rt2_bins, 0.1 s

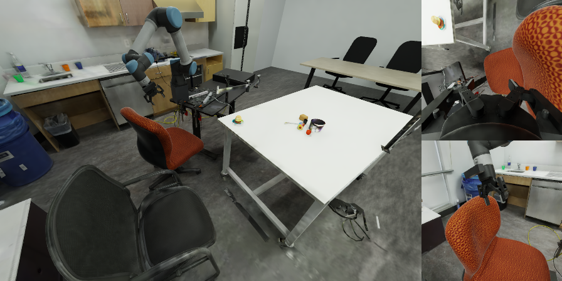R 442 -330 1017, 2 40 -91, 5 -91 -40, 85. Camera 1599 -573 1545, -66 40 -63, 52 86 0

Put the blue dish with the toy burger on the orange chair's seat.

0 132 150 126 134 127 117 0
